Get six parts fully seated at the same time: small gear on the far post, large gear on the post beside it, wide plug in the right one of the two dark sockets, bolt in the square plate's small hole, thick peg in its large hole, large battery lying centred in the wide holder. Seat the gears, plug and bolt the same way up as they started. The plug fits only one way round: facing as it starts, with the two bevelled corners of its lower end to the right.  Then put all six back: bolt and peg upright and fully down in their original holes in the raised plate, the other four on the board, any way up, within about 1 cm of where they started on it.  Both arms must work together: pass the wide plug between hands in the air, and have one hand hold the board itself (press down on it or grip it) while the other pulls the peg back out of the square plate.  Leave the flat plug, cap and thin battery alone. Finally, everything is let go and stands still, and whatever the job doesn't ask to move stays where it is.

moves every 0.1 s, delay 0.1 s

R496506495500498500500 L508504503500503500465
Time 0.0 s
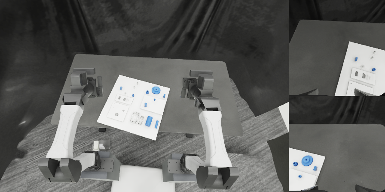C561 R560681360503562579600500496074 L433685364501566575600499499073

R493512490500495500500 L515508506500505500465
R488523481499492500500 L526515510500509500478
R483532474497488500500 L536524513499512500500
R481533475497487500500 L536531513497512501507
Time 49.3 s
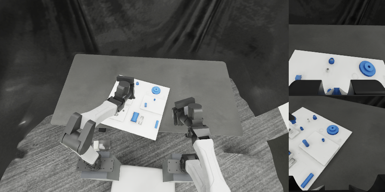C561 R545708337475564573595500532048 L481717382530551581595485474010

L473519482492505499491
L481521482493505499491
L486518484494504499491
L492510488496504499491
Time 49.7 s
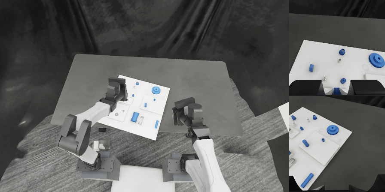C561 R545708337475564573595500532048 L471723379532557576595481474010

L493508492498502499491
L494509493
L493512493
L492513493
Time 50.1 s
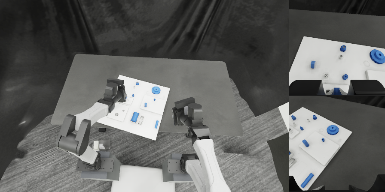C561 R545708337475564573595500532048 L470724378534557575594480473010

L494510494
L495511495
L495511496
L494513496
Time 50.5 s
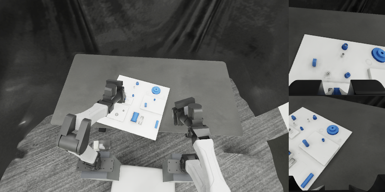C561 R545708337475564573595500532048 L468726378534557574594480472010

L494511495
L496508495
L497505495
L497504495
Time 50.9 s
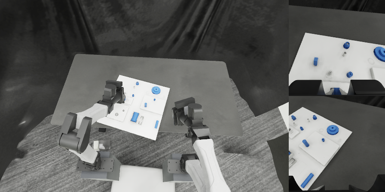C561 R545708337475564573595500532048 L468728378534558574594480472010

L497505494
L497506494
L497505495
L498502497
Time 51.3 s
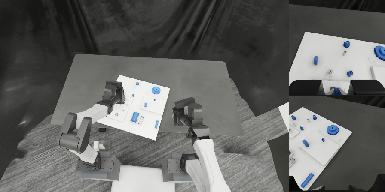C561 R545708337475564573595500532048 L467729378534558574594480472010

hold
L500498500
L500497500
L500497500
L500497500
L500497500
L500497500
L500498500
L500498500
L500498500
L500497501
L500498501
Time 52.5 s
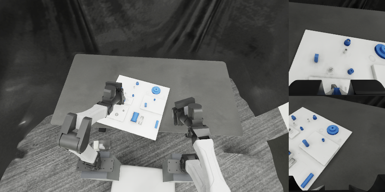C561 R545708337475564573595500532048 L467730377534559574594480473010

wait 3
L500503500
L500506501499501500491
L499510500
L499514500
